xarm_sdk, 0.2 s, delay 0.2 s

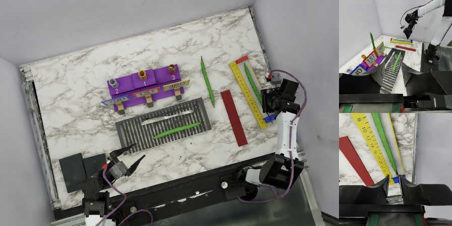R 293 -490 81, 33 -10 -94, -13 -99 6, 32. L 245 96 297, 39 -92 0, -92 -39 0, 49. Camera 236 -21 1342, 11 -3 -99, -27 -96 0
right.set_servo_cartesian([293.0, -489.7, 81.4, 176.1, -19.6, -6.0])
right.set_gripper_position(306)
left.set_servo_cartesian([244.8, 96.4, 296.8, 138.3, -89.8, -25.5])
left.set_gripper_position(466)

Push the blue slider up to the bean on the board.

right.set_servo_cartesian([244.1, -502.3, 94.6, 175.3, -30.2, -12.3])
right.set_gripper_position(302)
left.set_servo_cartesian([244.8, 96.4, 297.2, 117.7, -89.7, -4.9])
left.set_gripper_position(480)
